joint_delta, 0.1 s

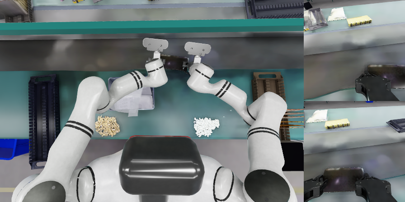R joints 45 100 -128 -80 -153 -73 245, 449 -188 26, 46 -9 -88, -15 -99 3, 0. L joints -81 -120 137 40 138 59 -244, 473 -13 27, 47 -2 -88, -11 -99 -4, 0. Camera 155 -5 822, 12 2 -99, 0 -100 -2

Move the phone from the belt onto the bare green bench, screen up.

R436481492396469453556500 L491486509538498496500500
